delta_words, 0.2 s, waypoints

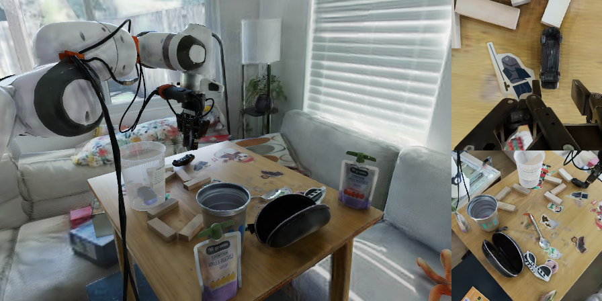R -121 339 877, -13 98 -13, -70 1 72, 40. Camera 398, -1 38 92, 100 3 0

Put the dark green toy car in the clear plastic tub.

R left 5 down 21 near 5 tipaway 1 open 1
